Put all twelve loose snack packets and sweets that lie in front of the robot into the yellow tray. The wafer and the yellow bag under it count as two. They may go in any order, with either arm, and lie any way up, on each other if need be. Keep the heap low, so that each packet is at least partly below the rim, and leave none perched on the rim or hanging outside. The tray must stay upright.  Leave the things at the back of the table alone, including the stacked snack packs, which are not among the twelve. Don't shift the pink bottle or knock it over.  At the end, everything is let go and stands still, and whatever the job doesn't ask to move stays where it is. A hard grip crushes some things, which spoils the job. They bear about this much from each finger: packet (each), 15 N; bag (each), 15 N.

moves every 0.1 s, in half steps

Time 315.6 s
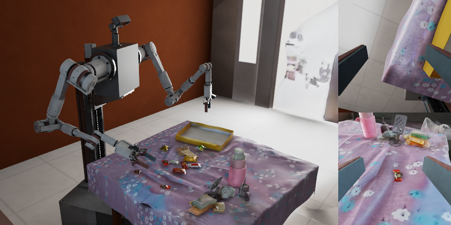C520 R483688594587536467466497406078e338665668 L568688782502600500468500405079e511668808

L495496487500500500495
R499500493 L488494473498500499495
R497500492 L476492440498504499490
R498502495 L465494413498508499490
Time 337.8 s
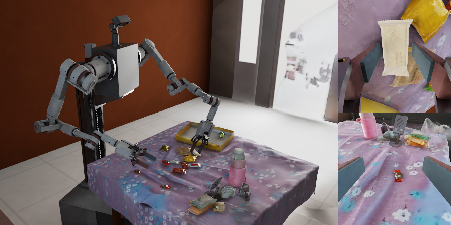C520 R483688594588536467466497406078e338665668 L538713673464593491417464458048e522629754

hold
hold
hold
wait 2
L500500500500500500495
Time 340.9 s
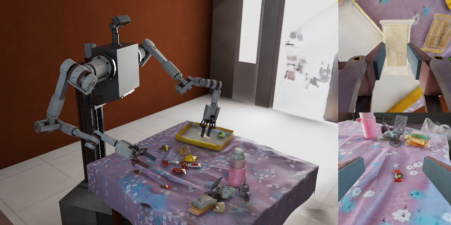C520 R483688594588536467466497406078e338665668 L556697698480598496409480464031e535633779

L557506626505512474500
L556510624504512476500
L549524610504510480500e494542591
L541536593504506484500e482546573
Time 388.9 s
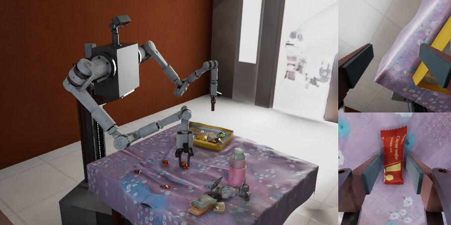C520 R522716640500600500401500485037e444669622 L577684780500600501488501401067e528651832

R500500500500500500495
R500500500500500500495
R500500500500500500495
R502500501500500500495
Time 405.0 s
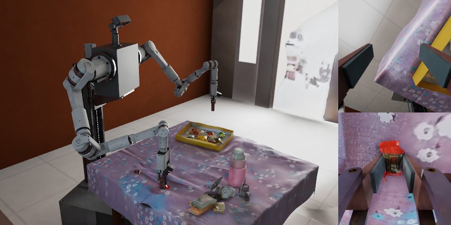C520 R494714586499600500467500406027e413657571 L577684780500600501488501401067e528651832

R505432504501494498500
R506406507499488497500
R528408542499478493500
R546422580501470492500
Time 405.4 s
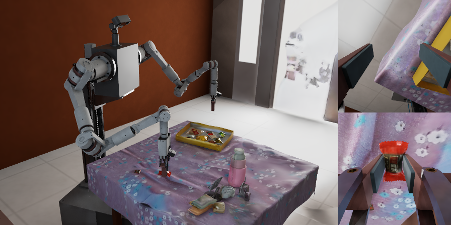C520 R497696592502600500479500402026e421654571 L577684780500600501488501401067e528651832

R555448610501464492500
R562472620500460489500e578510557
R561488623500454489500e570516565
R561494628502450490500
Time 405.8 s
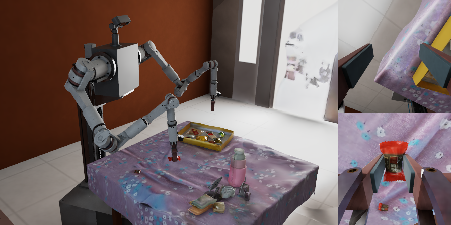C520 R510691617509600503511502401026e436655582 L577684780500600501488501401067e528651832

R558496625502450490500
R559496623500448489500
R560496625501444487500e557502570
R559494623501444487500e553504575
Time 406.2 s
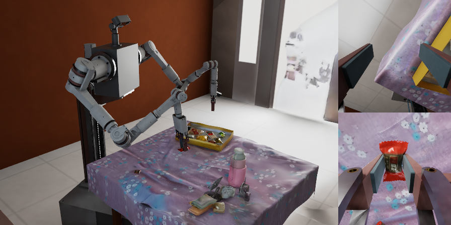C520 R523690643516598508551499414026e449654594 L577684780500600501488501401067e528651832

R557496626500446489500
R555498626500446489500
R558494625500448489500
R558494625500448489500e548490588
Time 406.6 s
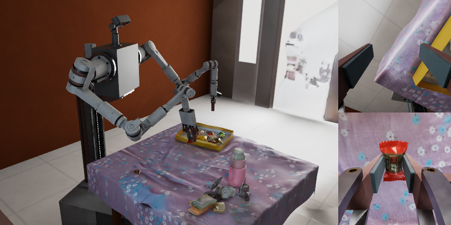C520 R536689669519597515581493441026e460651608 L577684780500600501488501401067e528651832

R557496626502450490500e543492599
R555498627503456493500
R555508621501460492500
R556516619499464491500
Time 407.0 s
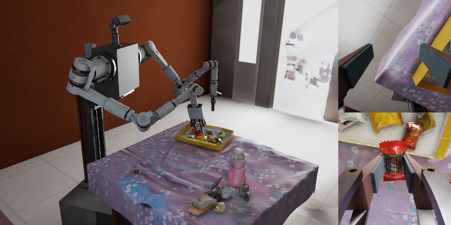C520 R548691696520595523595488471026e469647626 L577684780500600501488501401067e528651832

R542540596499472493500e515492587
R532556574500478496500e500506576
R511566546502486501500
R502564516500490500500
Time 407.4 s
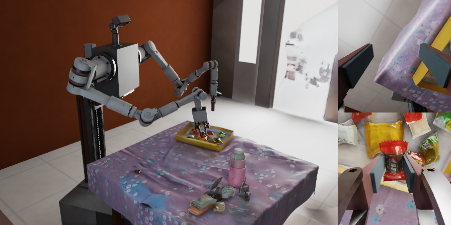C520 R554702709519595527598484485026e470647639 L577684780500600501488501401067e528651832

R498548504
R497532501
R498516499
R498506499e493508506
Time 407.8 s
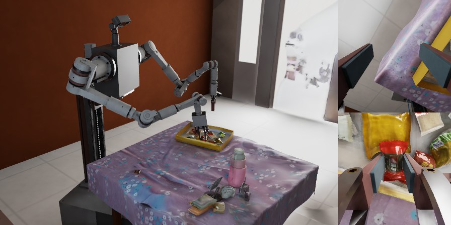C520 R554708709519595526598484487026e469649639 L577684780500600501488501401067e528651832

R500500500
hold
hold
hold
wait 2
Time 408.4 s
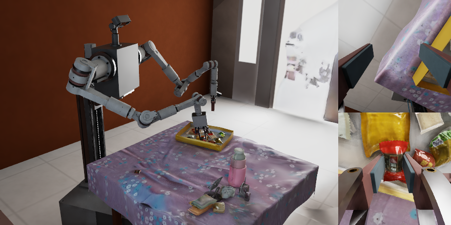C520 R554708709519595526598484487026e468649640 L577684780500600501488501401067e528651832

R500498500500500500525
R500496500500500500525
R496482494500500500518
R493468491
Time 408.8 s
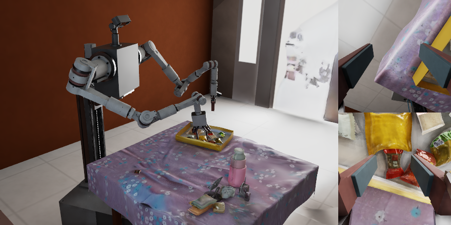C520 R553706708518595526598485487050e468650639 L577684780500600501488501401067e528651832

R471458470
R451454447497502501500
R429468426497502503500e461540449
R411482412495502502500e447550445
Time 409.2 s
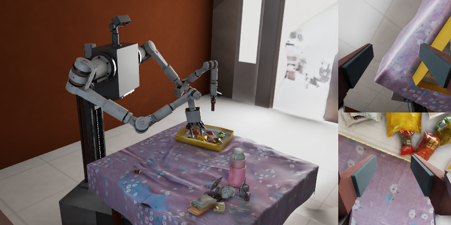C520 R540697696517596524598486487050e463654629 L577684780500600501488501401067e528651832

R403496407494502504500
R406500410493502506500
R403502407491502507500
R403502407491502507500
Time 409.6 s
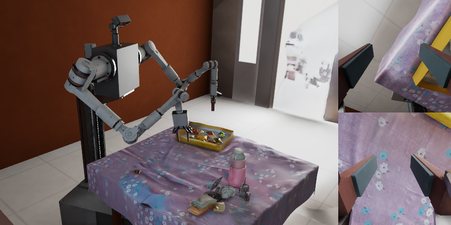C520 R519697677513598518599490487050e451663616 L577684780500600501488501401067e528651832

R404504409491504507500
R404504409491504507500e439526450
R403502407491502507500e434524450
R402502408491502507500
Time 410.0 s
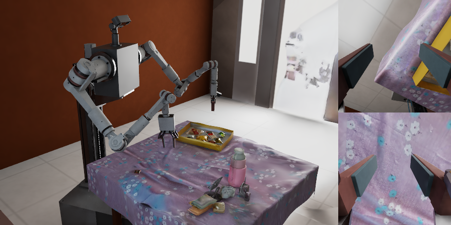C520 R498697657508599511599494485050e438667604 L577684780500600501488501401067e528651832

R400504408491504507500
R401504406491504507500
R405502407491502507500
R401502406491502507500
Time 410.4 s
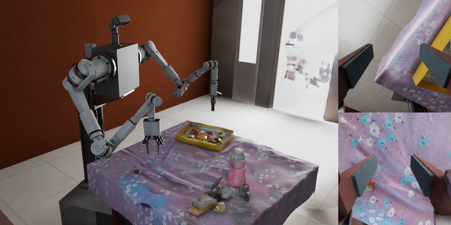C520 R477697638503600504599498484050e422669591 L577684780500600501488501401067e528651832

R409504413493502506500
R413506419494502504500
R429506433
R441508445
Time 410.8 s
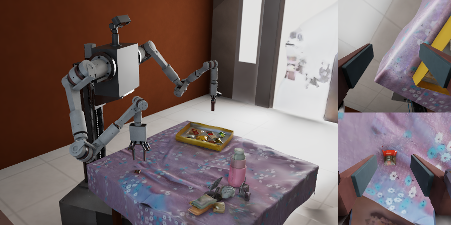C520 R460698623500600501599500484050e404667581 L577684780500600501488501401067e528651832

R463512465
R478518480e462502497
R490512493e484506506
R494504499
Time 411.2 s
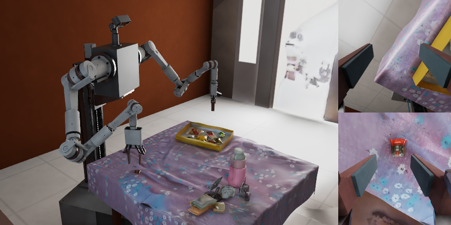C520 R456700619500600500599500483050e396666579 L577684780500600501488501401067e528651832

hold
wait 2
R506512501497502501495
R510524502499502502495
R510544507500502500495
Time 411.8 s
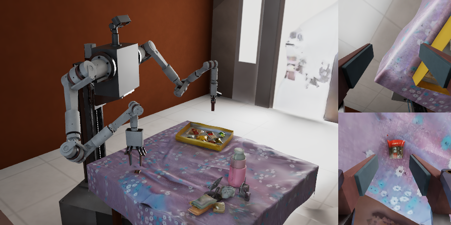C520 R458704619500600500598500482046e395667579 L577684780500600501488501401067e527651832

R509556504500504500495
R501552503501502503495
R497542501499500502495
R497530501500500500495
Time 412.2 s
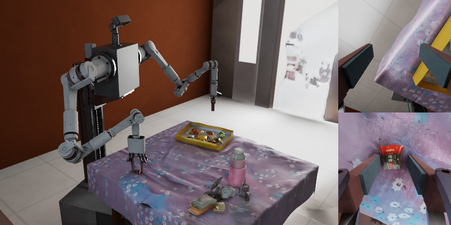C520 R459714620500600500598500481040e391668581 L577684780500600501488501401067e527651832

R497518501500500500495
R498508499500500500495
R500502500500500500495
R500500500500500500495
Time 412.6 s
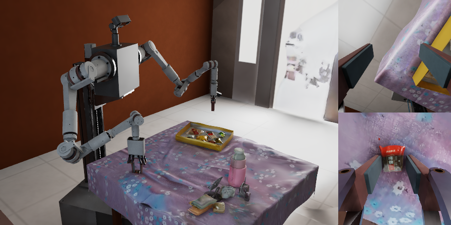C520 R459715620500600500598500481034e389668581 L577684780500600501488501401067e527651832

R500500500500500500495
R501500498500500500495
R500500500500500500495
R500500500500500500495
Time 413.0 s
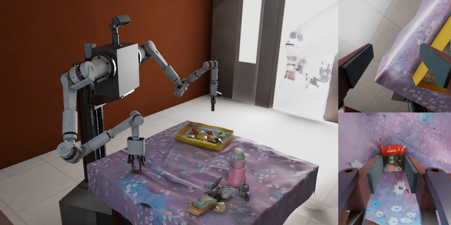C520 R458715620500600500598500481030e389668581 L577684780500600501488501401067e527651832

R501500498500500500495
R501500498500500500508
hold
hold
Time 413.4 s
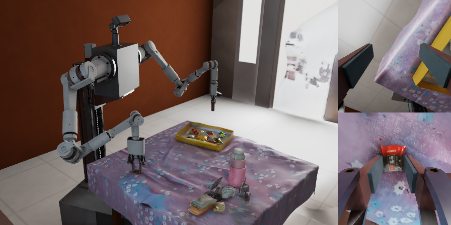C520 R458715620500600501598500481030e390668581 L577684780500600501488501401067e527651832

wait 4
R500482500
R502466501
R513436510
R521412518
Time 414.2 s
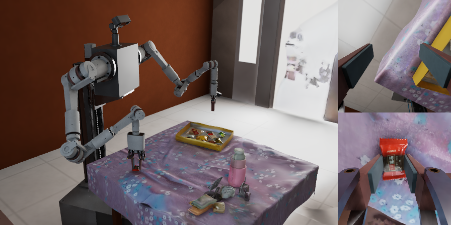C520 R459706621498600500598502481030e397668582 L577684780500600501488501401067e527651832

R560420549502498494500
R587442576504498495500
R599464594506496496500
R600482597507496494500
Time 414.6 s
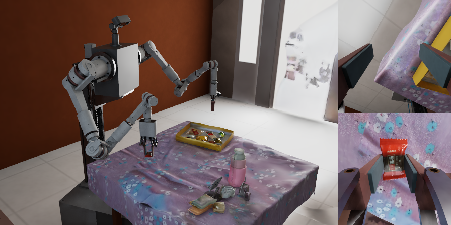C520 R477695636502600503598499482030e422669592 L577684780500600501488501401067e527651832

R601492599506496496500
R602494598506496496500
R600494597507496494500
R598496596507498494500e574486577
